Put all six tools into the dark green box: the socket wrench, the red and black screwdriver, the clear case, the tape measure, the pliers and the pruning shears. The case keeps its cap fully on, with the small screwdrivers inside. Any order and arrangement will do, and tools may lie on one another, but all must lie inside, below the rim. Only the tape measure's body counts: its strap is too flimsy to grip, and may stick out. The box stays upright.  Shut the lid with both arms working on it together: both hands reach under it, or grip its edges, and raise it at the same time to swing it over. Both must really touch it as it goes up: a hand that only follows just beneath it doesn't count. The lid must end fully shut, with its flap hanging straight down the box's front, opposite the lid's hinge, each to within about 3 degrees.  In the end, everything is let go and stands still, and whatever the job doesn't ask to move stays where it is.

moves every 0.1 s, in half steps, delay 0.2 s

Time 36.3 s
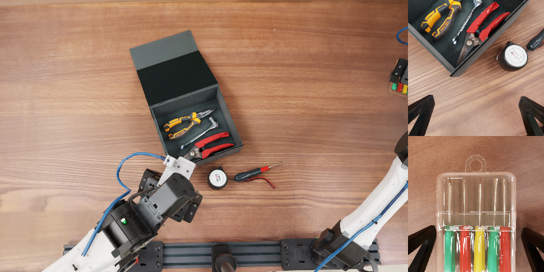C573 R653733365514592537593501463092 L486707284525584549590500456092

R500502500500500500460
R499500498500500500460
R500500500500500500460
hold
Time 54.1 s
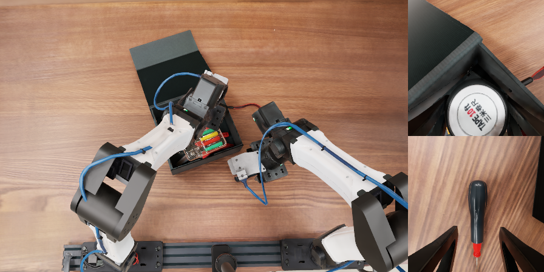C573 R534728296477597490467502594045 L505724340522584550591500459057

L498506494
hold
hold
hold
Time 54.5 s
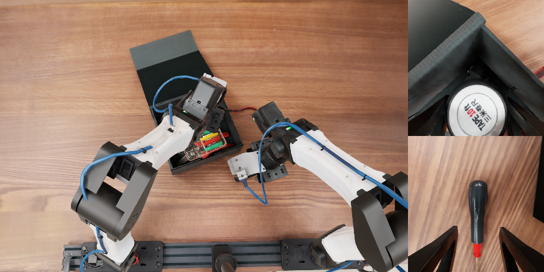C573 R534728296477597489467502594045 L504725339521585549591501459057

R502510499 L500500500500500500514
R501522497 L500500500500500500509
R504528494 L500500500500500500507
R507528489
R504520492 L497478492
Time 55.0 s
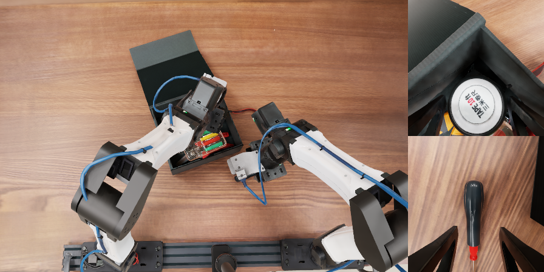C573 R534729297476597491467501594045 L504725339521585549591501459066

R504512494 L495456487
R502508495499500498460 L491424482
R502506495499500498460 L495392485507500495500
R504504494499500498479 L501376491503490478500
